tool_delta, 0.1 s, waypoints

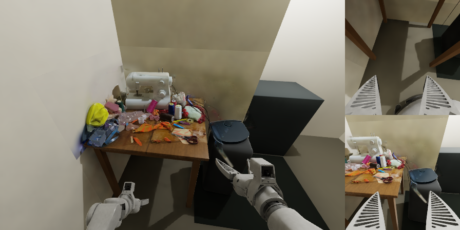R 257 484 361, 1 43 90, 100 0 -1, 119. L -190 857 369, 4 88 48, 100 -4 -1, 119. Base. Camera 661, 1 57 82, 100 -2 0

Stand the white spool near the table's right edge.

R500500501500499500500 L544501472500511500499 B500500500
